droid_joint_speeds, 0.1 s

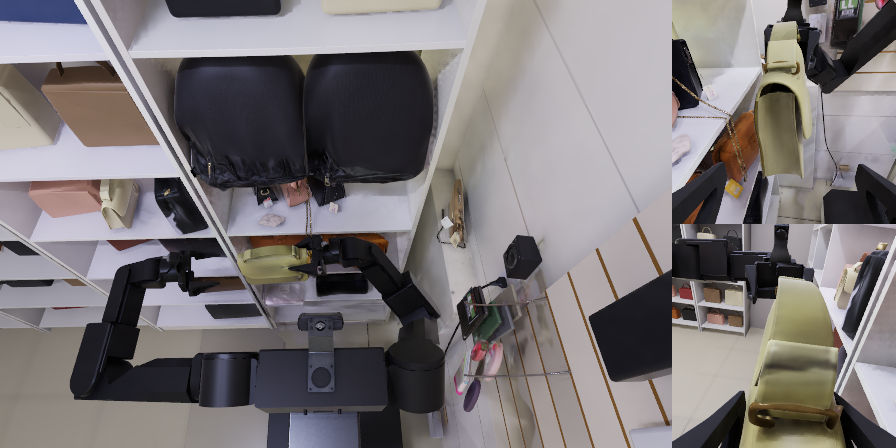R joints -38 12 35 -108 -64 37 52, 334 90 468, -5 99 -13, 99 6 12, 54. L joints 13 -71 -7 91 85 -80 -23, 311 305 464, 12 -98 -14, -99 -11 -6, 84. Camera -140 -46 1446, 51 1 -86, -2 -100 -2

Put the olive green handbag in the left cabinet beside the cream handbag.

[-0.09, -0.06, 0.08, 0.15, -0.11, 0.07, 0.01, 0.87, 0.00, 0.00, 0.00, 0.00, 0.00, 0.00, 0.00, 0.16]
